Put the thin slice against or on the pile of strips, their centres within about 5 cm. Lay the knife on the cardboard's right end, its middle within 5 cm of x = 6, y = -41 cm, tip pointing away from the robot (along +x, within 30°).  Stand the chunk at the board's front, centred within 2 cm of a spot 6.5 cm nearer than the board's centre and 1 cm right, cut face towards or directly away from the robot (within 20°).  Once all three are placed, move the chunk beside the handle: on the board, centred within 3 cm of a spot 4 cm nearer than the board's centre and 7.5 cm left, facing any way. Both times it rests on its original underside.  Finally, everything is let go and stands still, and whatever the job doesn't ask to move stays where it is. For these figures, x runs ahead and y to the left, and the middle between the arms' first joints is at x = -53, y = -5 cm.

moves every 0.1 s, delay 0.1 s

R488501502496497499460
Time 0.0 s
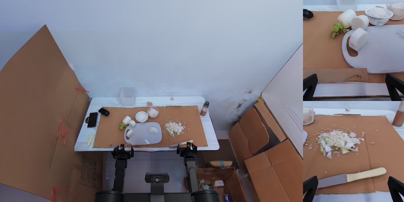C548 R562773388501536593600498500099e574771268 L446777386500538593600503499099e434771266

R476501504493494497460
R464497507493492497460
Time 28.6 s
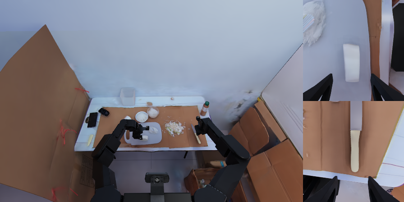C548 R594772407499600500598501518043e618699336 L478777407534594502500502400055e419720348

L514524498
L512524495
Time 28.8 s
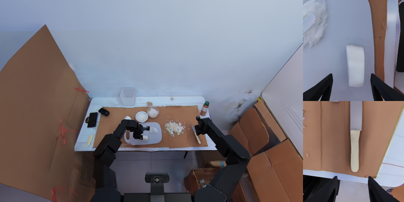C548 R594772407499600500598501518043e618699336 L480779408535594502500503400055e421720349

L508524495497500501500
L505520493497500501500
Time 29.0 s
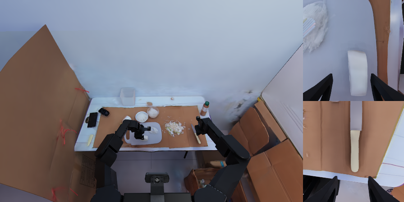C548 R594772407499600500598501518043e618699336 L481781409535594503500503400055e423721350

L505515492497500501500
L503513492
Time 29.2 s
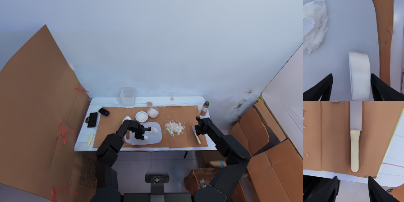C548 R594772407499600500598501518043e618699336 L481782409535594503500503400055e423721350

L504512492497500500500
L504512491497500500500
L503512491497500500500
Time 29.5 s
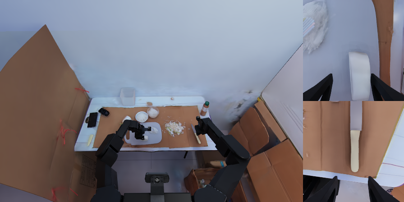C548 R594772407499600500598501518043e618699336 L481782408535594503500503400055e423721350

L502511493497501501460
L502507496498500500460
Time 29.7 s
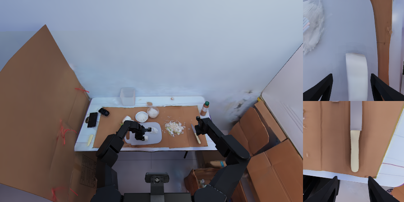C548 R594772407499600500598501518043e618699336 L482784407534594501500501400041e424722350

L501502499500500500473
L500500499500500500489
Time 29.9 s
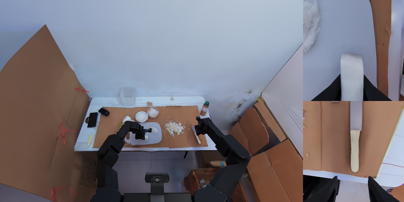C548 R594772407499600500598501518043e618699336 L482785407534594500500500400026e424722350

L499501499500500500489
L498502499500500500489
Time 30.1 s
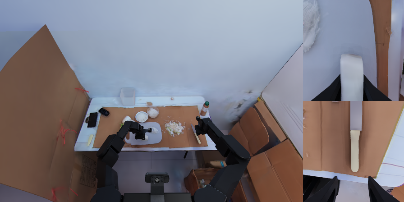C548 R594772407499600500598501518043e618699336 L482785407534594500500500400026e424722350

L499494499
L500487499
L501481500
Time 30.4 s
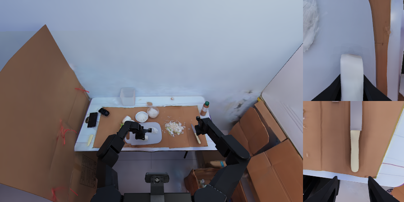C548 R594772407499600500598501518043e618699336 L483784405534594499499499400026e424722349

L499476503
L498481505
